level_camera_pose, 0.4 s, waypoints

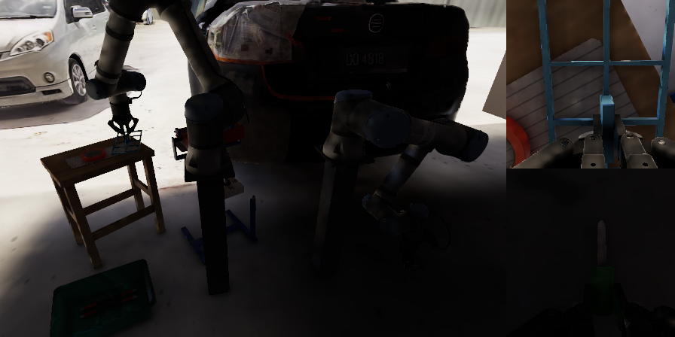R 704 1038 955, 9 100 0, 0 0 -100, 20. L -580 537 1244, 0 100 0, 96 0 27, 12. Camera 1096, 0 49 87, 100 0 0
R676759489509600500500500400020 L355634561500600500596500527012

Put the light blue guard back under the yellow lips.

R676759489509600500500500400000 L401611567501599488594495467000
